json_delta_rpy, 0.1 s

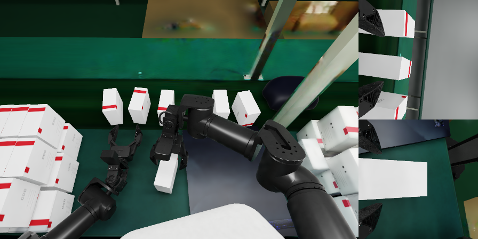R 364 64 94, -42 9 -91, 21 98 0, 89. L 553 250 109, 100 -2 -2, -2 -100 8, 83. Camera 152 17 856, 50 0 -87, 1 -100 0

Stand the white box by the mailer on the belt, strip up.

{"right": {"grip": 0.54}}
